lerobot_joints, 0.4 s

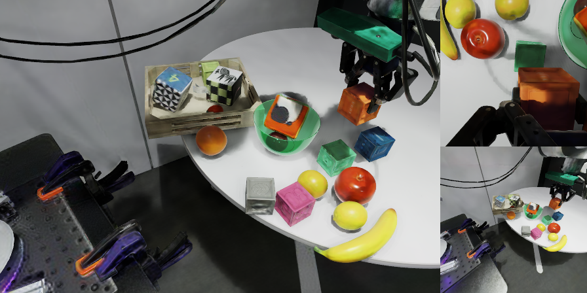R joints -7 41 -13 -89 11 128 -9, 674 -214 178, 0 0 -100, 24 97 0, 50. Camera 163 -394 519, 46 54 -70, 76 -65 -1
{"j1.pos": -7.0, "j2.pos": 40.5, "j3.pos": -13.0, "j4.pos": -88.5, "j5.pos": 11.0, "j6.pos": 127.9, "j7.pos": -9.1, "grip.pos": 60}

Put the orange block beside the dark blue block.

{"j1.pos": -8.9, "j2.pos": 51.2, "j3.pos": -12.4, "j4.pos": -75.3, "j5.pos": 11.9, "j6.pos": 124.9, "j7.pos": -6.8, "grip.pos": 14}
